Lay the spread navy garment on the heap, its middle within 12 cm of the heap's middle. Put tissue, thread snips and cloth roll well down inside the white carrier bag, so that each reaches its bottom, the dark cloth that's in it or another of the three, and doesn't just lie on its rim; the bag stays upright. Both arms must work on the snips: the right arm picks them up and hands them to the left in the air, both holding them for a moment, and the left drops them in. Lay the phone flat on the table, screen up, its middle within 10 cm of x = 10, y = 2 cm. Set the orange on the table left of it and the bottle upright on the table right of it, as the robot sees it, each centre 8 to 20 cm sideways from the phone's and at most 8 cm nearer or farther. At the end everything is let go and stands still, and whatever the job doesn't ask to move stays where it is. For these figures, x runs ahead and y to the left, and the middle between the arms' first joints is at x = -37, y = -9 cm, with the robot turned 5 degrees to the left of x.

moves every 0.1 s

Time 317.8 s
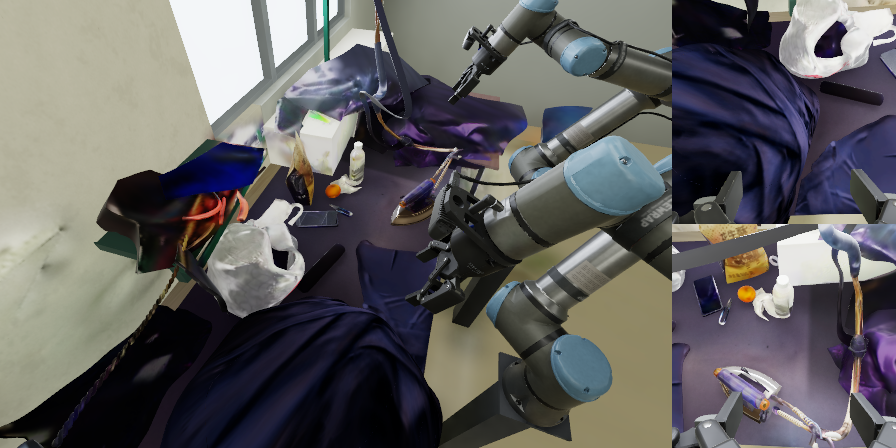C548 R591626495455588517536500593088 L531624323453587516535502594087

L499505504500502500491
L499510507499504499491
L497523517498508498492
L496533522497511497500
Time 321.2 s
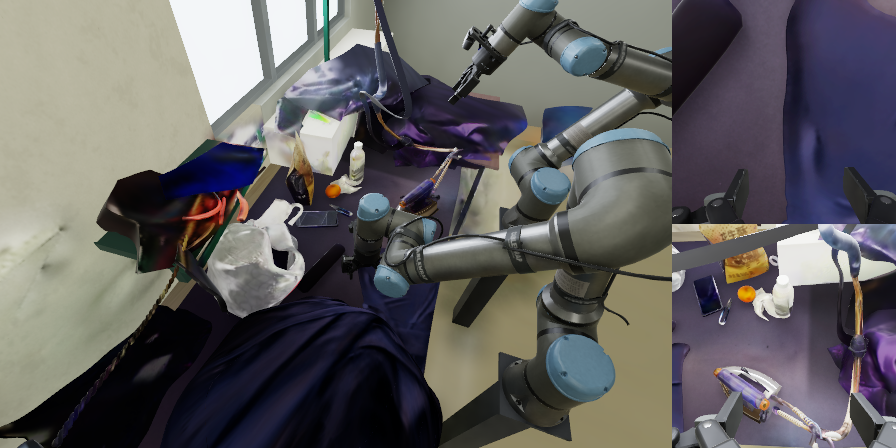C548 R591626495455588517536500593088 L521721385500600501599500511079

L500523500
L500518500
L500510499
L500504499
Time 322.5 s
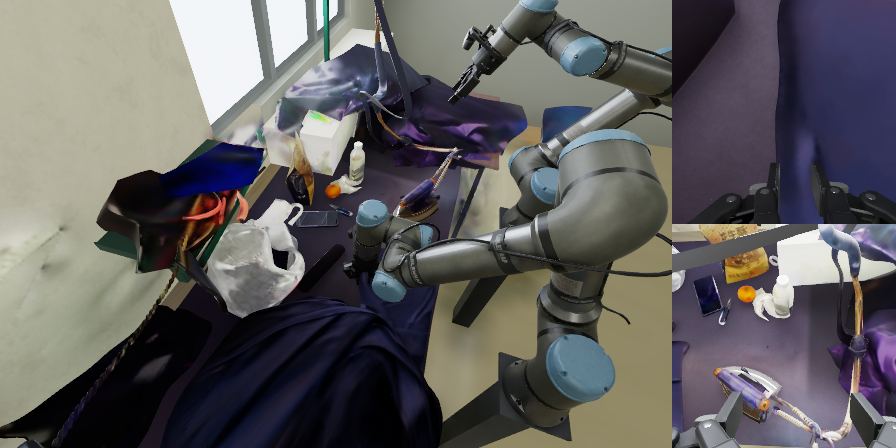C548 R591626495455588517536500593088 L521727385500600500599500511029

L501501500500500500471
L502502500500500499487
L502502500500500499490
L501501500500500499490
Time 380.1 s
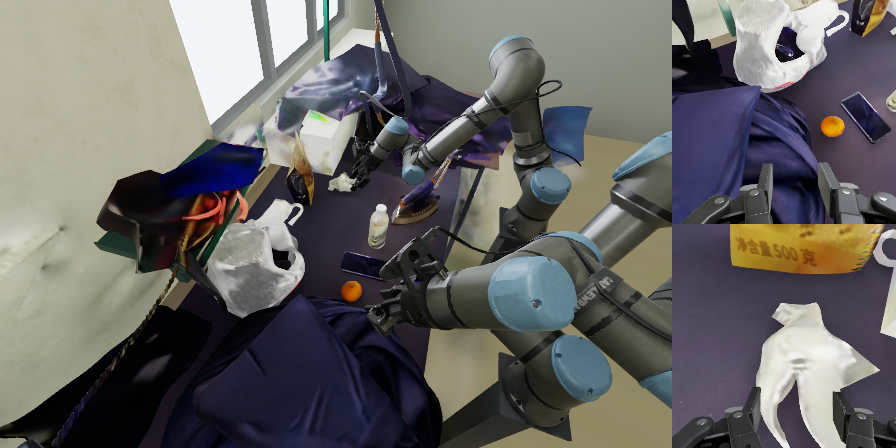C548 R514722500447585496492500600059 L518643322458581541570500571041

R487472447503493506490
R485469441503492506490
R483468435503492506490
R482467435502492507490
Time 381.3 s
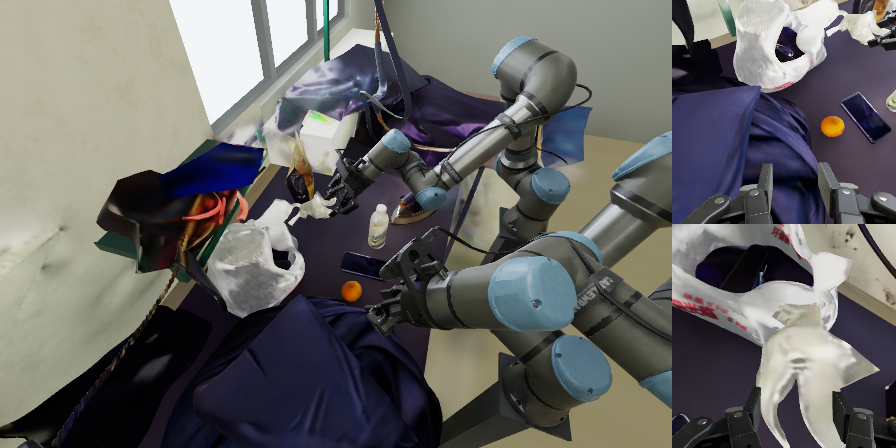C548 R489689430433573486465486592059 L518643322458581541570500571041

R448489447502494497490
R446492450502494496490
R447498456502495496490
R450502461501496496490
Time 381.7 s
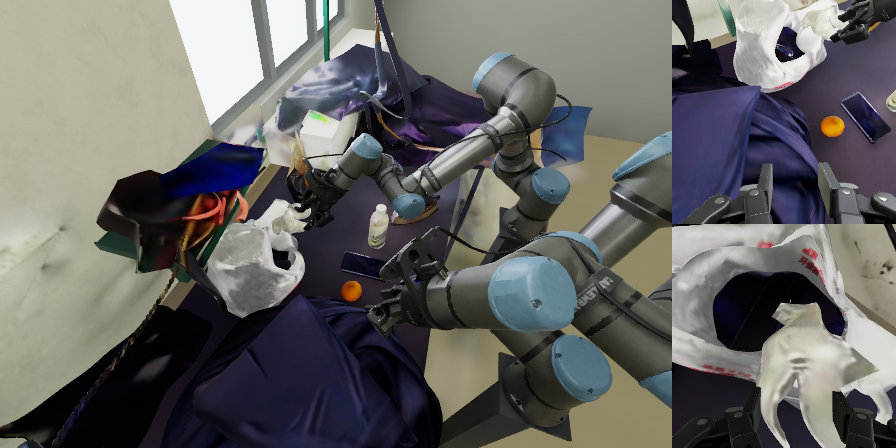C548 R472686414437575483458485590059 L518643322458581541570500571041

R455508467501496495490
R457511471501496495490
R460516474502496496490
R462519476503497498490
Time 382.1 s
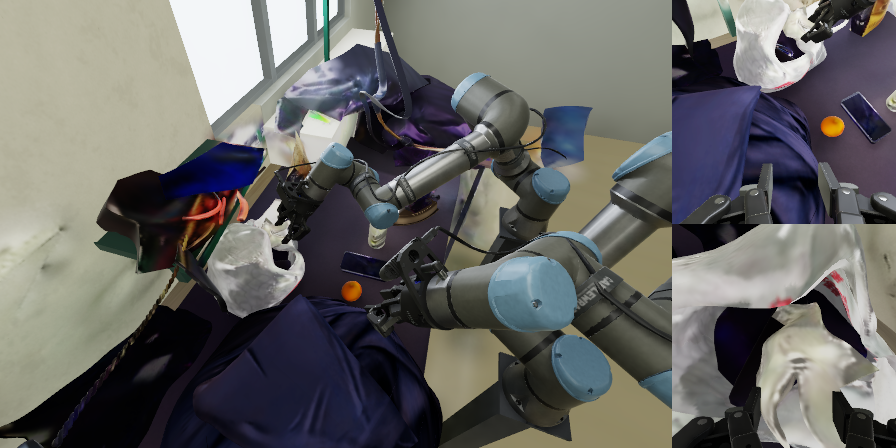C548 R454689402442579481453486587059 L518643322458581541570500571041

R467520480504497499490
R471520483504497501490
R474521484504497502490
R475522484505497503490
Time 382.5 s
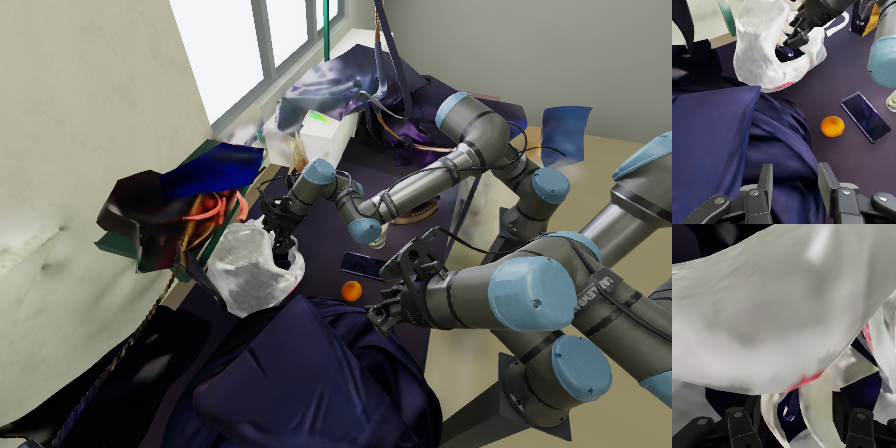C548 R444696396441579483450481585059 L518643322458581541570500571041

R480519487505498503490
R484516490504498502490
R492510495
R496505497
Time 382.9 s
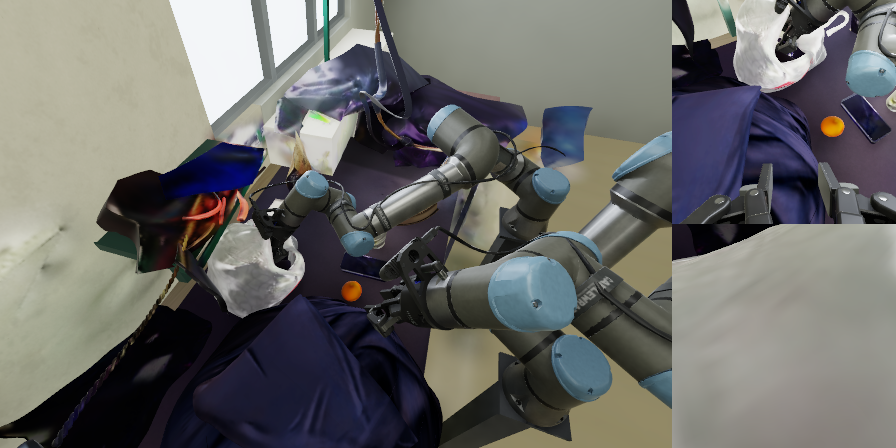C548 R439700393440578485449476583059 L518643322458581541570500571041

R500503500
R500502500
R500502500
R500502500
R500502500
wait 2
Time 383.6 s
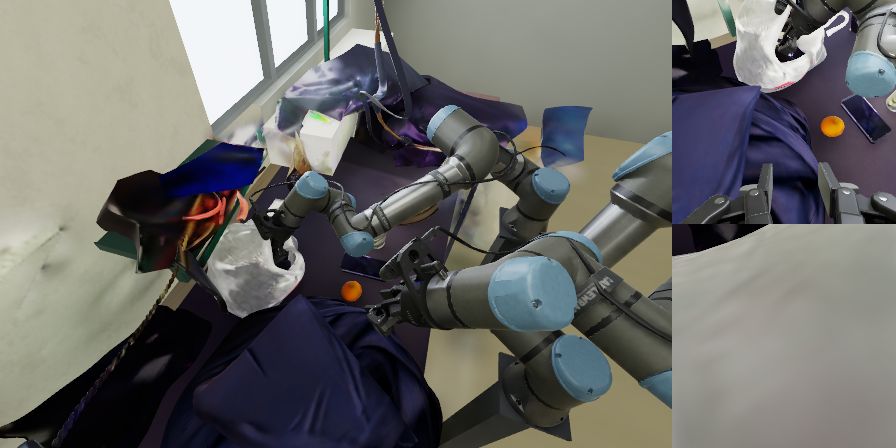C548 R439701393440578485449476583059 L518643322458581541570500571041

hold
R500500500500500500514
R500500500500500500514
R500500500500500500514
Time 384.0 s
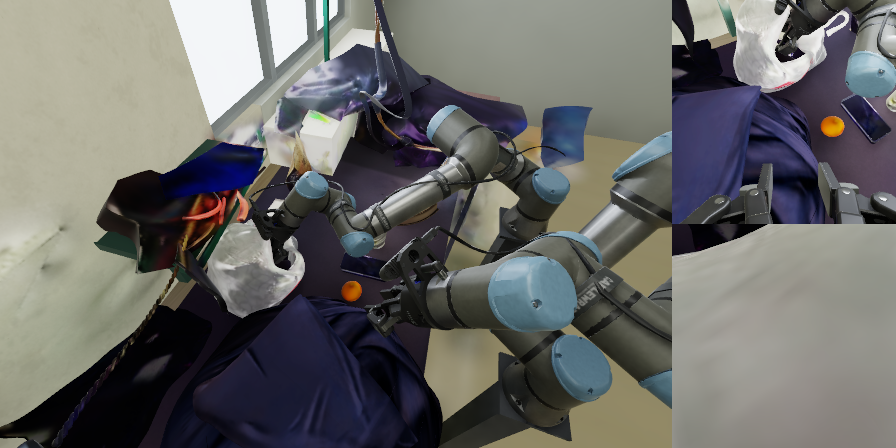C548 R439701393440578485449476583068 L518643322458581541570500571041

R500500500500500500509
hold
hold
R505496503499501499500
R510492506498501499500
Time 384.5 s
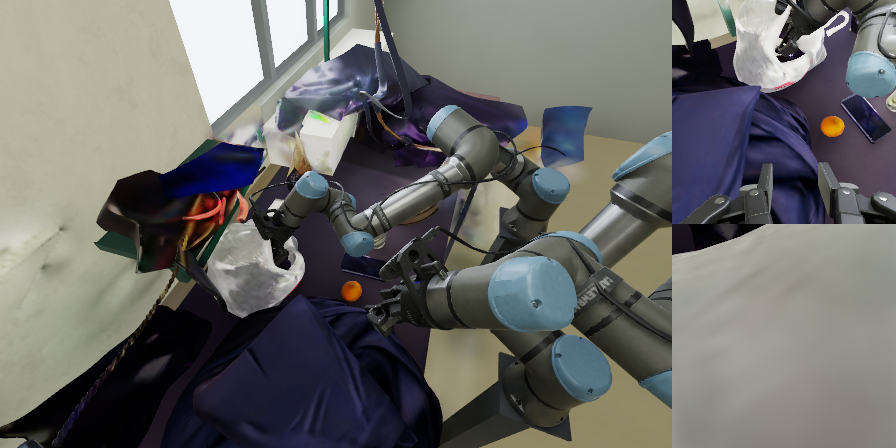C548 R439701393440579485449477583073 L518643322458581541570500571041

R520484512496503497500
R525476517494504497500
R532471518493505496500
R534471516493506496500
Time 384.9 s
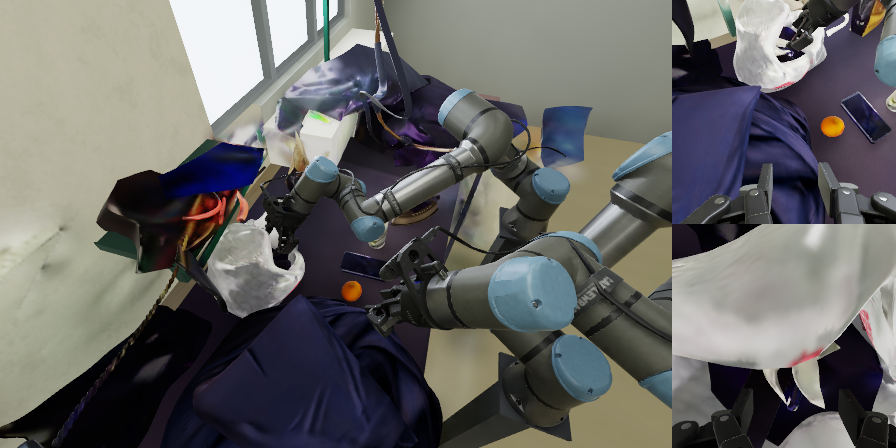C548 R449693398443580482452485586073 L518643322458581541570500571041

R543468511494509496500
R551467508494513496500
R561468502495515496500
R564471497496515496500
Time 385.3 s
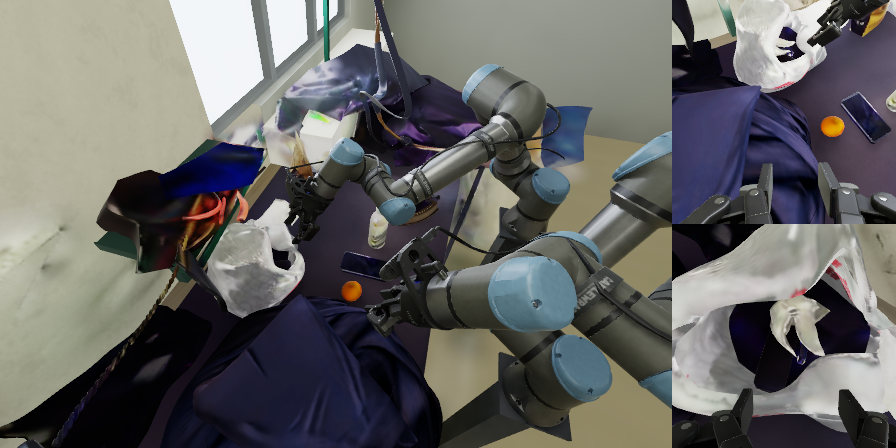C548 R468683400445582486466494594073 L518643322458581541570500571041

R567476494498515496500
R568478493499515496500
R569480492499515497500
R569479492498514497500
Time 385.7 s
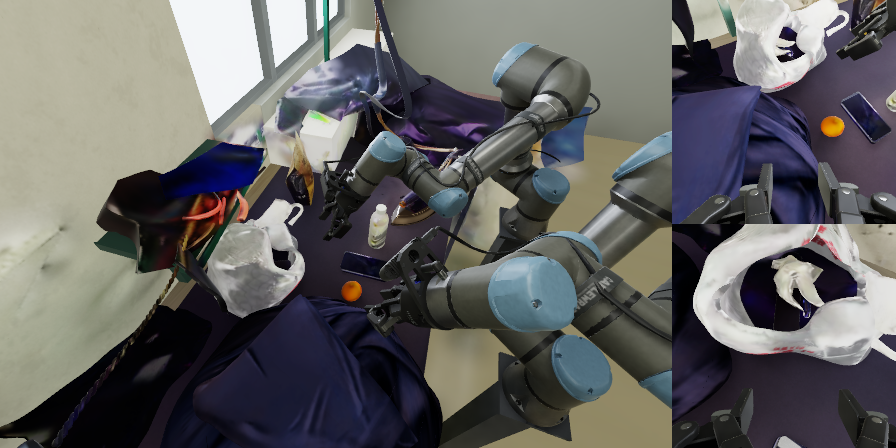C548 R489676398447585493482496598073 L518643322458581541570500571041

R569480493498514496500
R569480493498515496500
R569480493499515496500
R569480492499515497500
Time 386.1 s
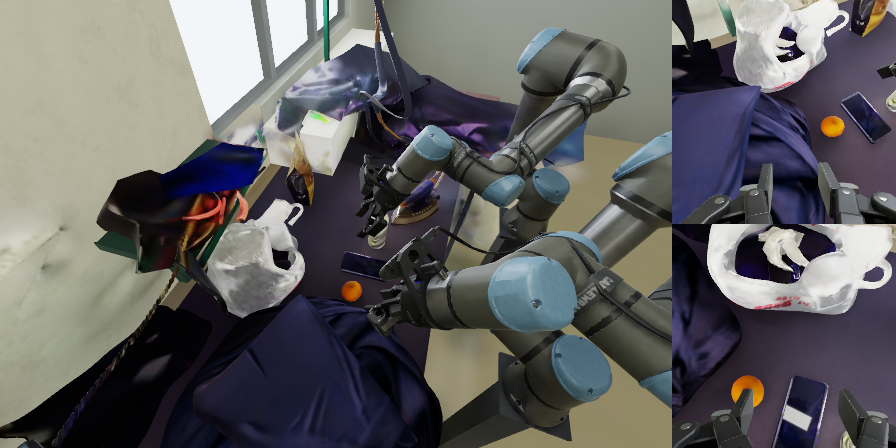C548 R518668395451587502502499600073 L518643322458581541570500571041

R562482493499513497500
R554485494498511497500
R538489497499508498500
R527492498499506499500
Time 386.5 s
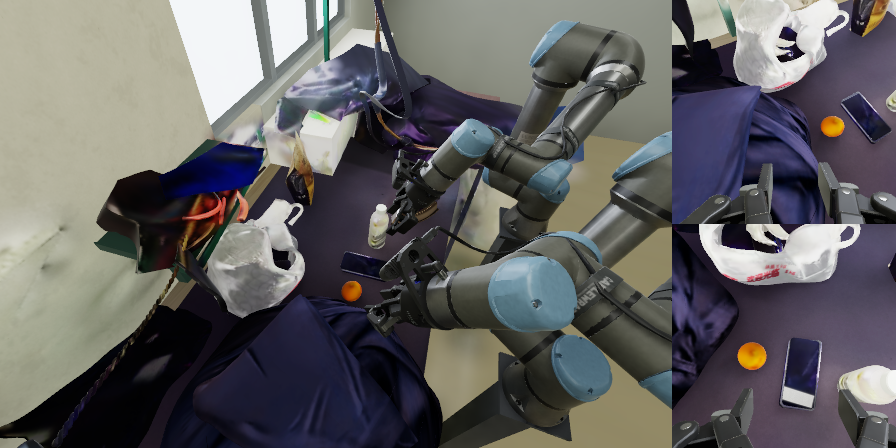C548 R535664393455589507514500599073 L518643322458581541570500571041

R512496499
R505498500
hold
hold
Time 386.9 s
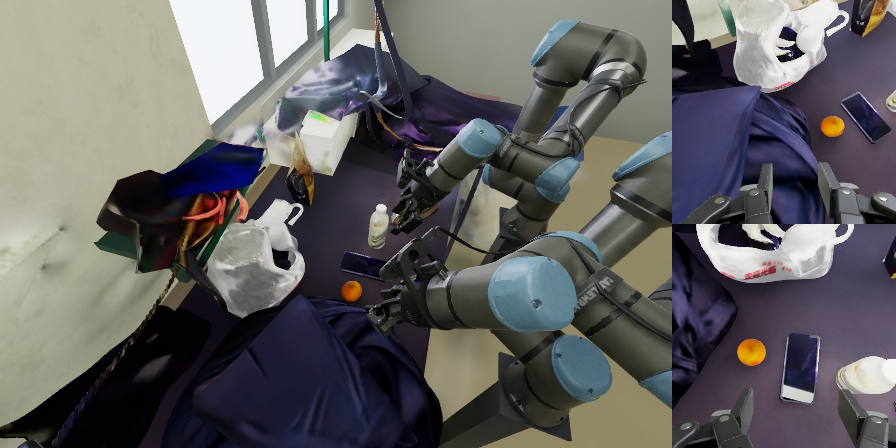C548 R538663393455589508517500599073 L518643322458581541570500571041

hold
hold
hold
hold
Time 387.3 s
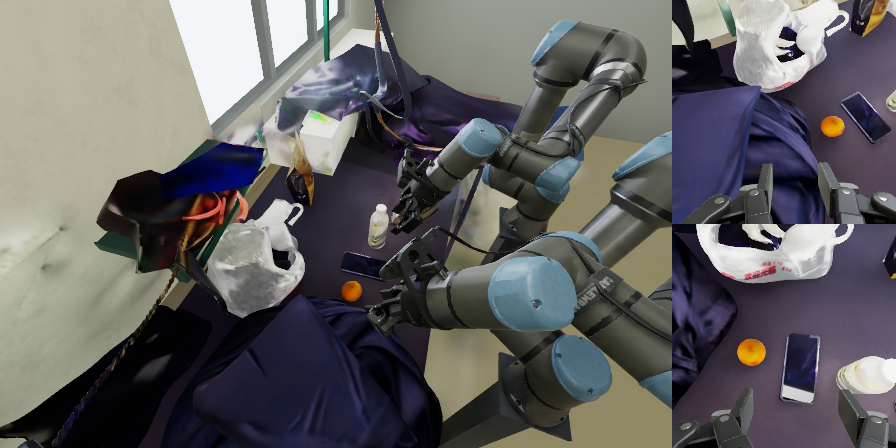C548 R538663393455589508517500599073 L518643322458581541570500571041

hold
hold
hold
hold
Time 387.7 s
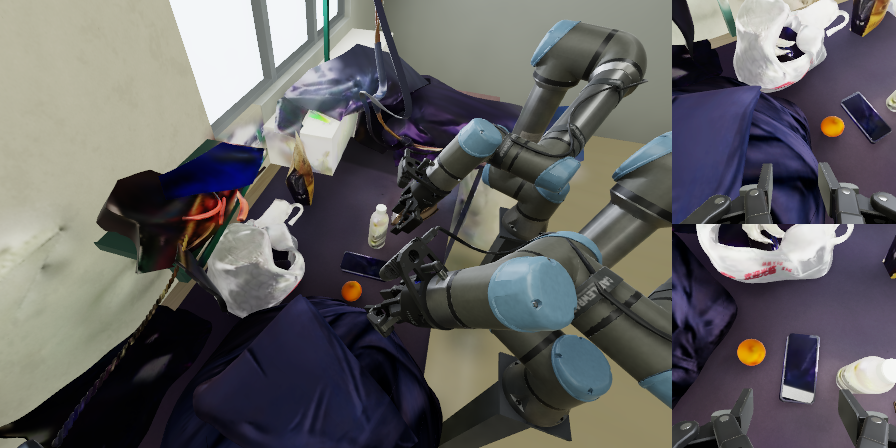C548 R538663393455589508517500599073 L518643322458581541570500571041

hold
hold
hold
hold
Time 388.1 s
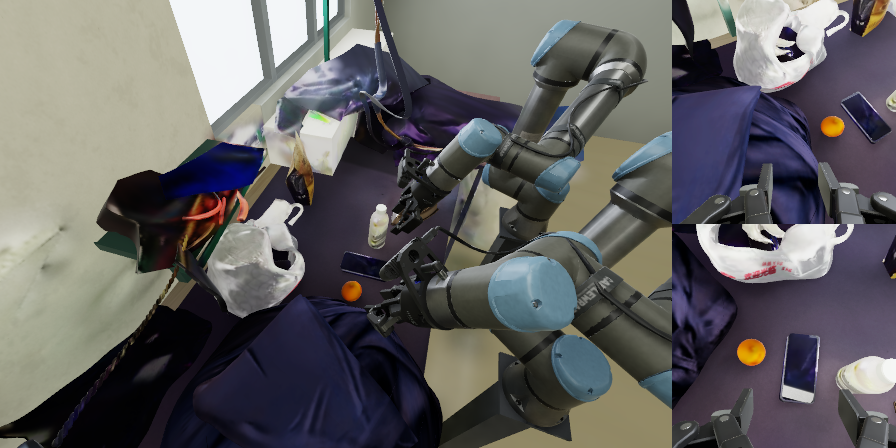C548 R538663393455589508517500599073 L518643322458581541570500571041

done
